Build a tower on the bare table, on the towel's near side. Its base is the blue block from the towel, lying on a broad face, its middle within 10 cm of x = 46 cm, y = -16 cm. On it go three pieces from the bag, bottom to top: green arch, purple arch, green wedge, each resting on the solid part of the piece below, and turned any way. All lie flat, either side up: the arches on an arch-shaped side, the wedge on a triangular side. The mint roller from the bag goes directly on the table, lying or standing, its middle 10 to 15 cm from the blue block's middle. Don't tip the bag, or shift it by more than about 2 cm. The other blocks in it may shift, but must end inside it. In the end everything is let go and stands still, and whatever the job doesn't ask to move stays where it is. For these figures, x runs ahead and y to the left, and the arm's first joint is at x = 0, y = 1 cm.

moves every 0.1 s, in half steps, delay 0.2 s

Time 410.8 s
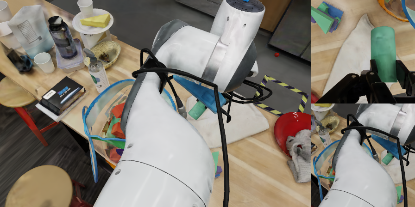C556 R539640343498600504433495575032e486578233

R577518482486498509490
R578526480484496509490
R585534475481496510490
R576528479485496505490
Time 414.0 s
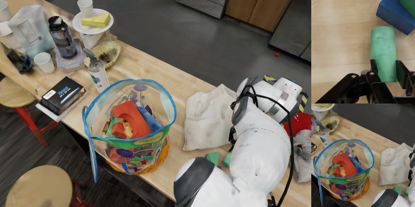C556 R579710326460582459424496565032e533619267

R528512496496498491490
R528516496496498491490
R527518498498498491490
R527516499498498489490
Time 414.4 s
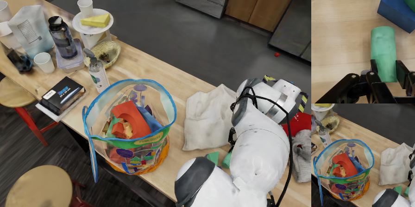C556 R579712326460582458424496565032e534621268

R529510500498498489490
R529506500498498489490
R529506500498498489490
R529506500498498489490
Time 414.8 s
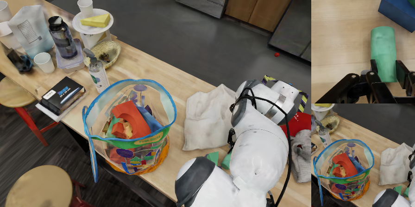C556 R579714326459581458424496565032e534622268

R529506500498500489490
R524506501500500492490
R518506500499500494490
R512504501
R506504501
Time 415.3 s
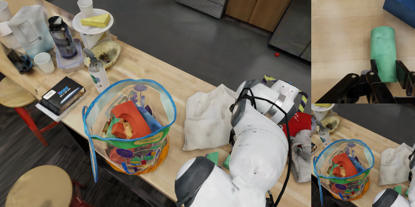C556 R582714326462582457423498564032e534622269

R502504500
R500504500
R500504500
R500504500
R500504500
R500504500
R500504500
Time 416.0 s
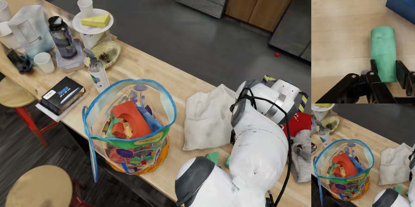C556 R583714326464583457423499564032e534622269

R500504500
R500504500
R500504500
R500504500500500500519
R500502500500500500519
R500480500500500500519
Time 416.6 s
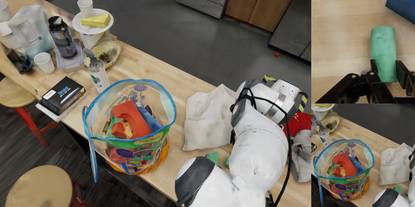C556 R583714326464583457423500564032e534622269

R496452499500500500513
R496404501
R496364501
R496348497
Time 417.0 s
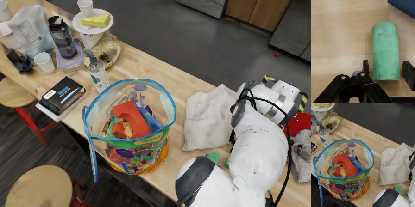C556 R584715326465583458423500564051e534623269

R500348498
R500378498
R500408498499498506500
R496440497498498508500
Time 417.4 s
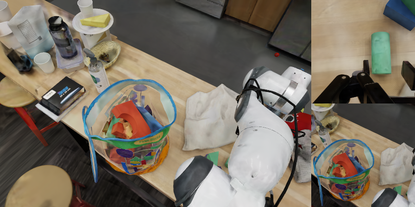C556 R587698328466584458424501565050e533621269

R493464496498498508500
R491478496498496508500
R487480493498496508500
R485476493498496508500
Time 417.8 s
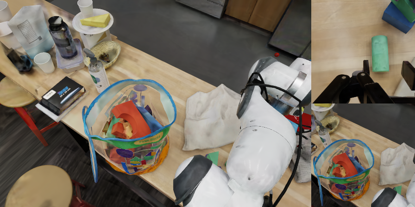C556 R588691328466584458425502566050e534623270

R486472491498496508500
R489474494501496506500
R493482496
R495492497
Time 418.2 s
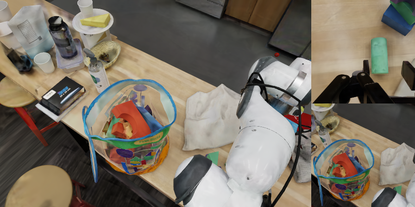C556 R587690328465583457424501565050e534624271

R494498499
R494500499
R496500499
R496500499
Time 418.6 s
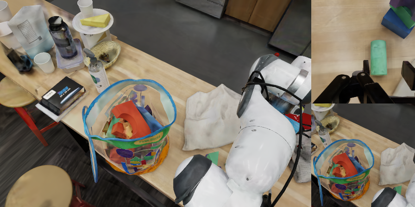C556 R587688327465583457423500564050e534624271

R496500499
R496500499
hold
hold
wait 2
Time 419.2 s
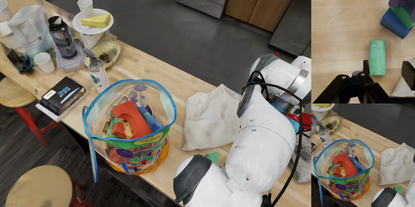C556 R587688328464583457423500564050e534624271

hold
hold
hold
hold
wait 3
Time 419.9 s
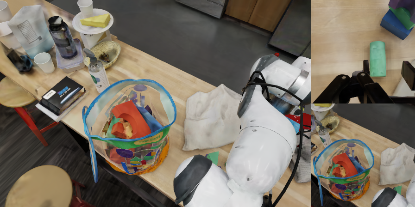C556 R586688327464583457423499564050e534624270

hold
R502502502
R501502504
hold
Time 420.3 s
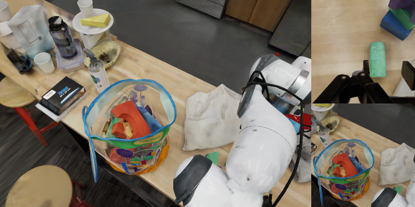C556 R586688327464583457423499564050e534623270

hold
hold
hold
hold
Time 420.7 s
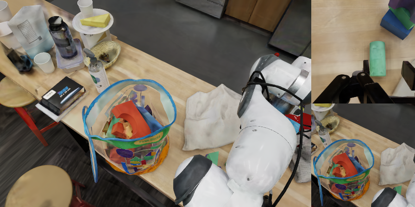C556 R586688327464583457423499564050e534623270

hold
hold
hold
hold
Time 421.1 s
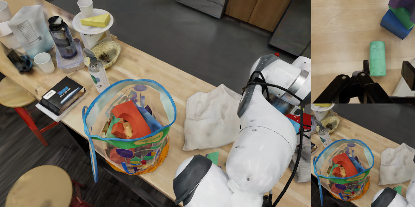C556 R586688327464583457423499564050e534623270

hold
hold
hold
hold
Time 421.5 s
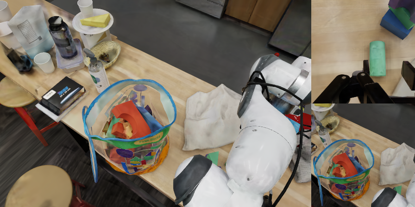C556 R586688327464583457423499564050e534623270

done
